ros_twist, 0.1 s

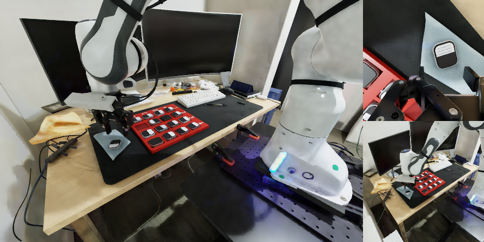R 476 345 52, 1 3 -100, 81 58 3, 66. Camera -3 475 368, 61 -60 -52, -70 -72 1

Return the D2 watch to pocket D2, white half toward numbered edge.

twist: {linear: {x: -0.011, y: 0.053, z: -0.026}, angular: {x: -0.01, y: 0.00, z: 0.25}}
gripper: {position: 0.066}
